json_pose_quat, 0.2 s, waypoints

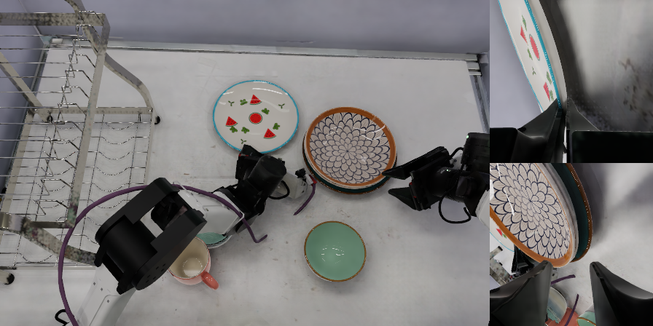R 356 -283 84, 51 31 -80, -69 -40 -60, 39. L 454 18 15, 86 -16 -49, -49 7 -87, 4. Camera -9 25 908, 43 0 -90, 3 -100 1
{"right": {"position": [0.356, -0.283, 0.084], "rotation": [0.278, -0.822, 0.473, -0.152], "gripper": 0.039}, "left": {"position": [0.454, 0.018, 0.015], "rotation": [0.319, -0.559, 0.658, -0.392], "gripper": 0.004}}

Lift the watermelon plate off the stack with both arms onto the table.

{"right": {"position": [0.356, -0.284, 0.085], "rotation": [0.283, -0.821, 0.471, -0.153], "gripper": 0.040}, "left": {"position": [0.452, 0.023, 0.010], "rotation": [0.316, -0.564, 0.663, -0.378], "gripper": 0.000}}
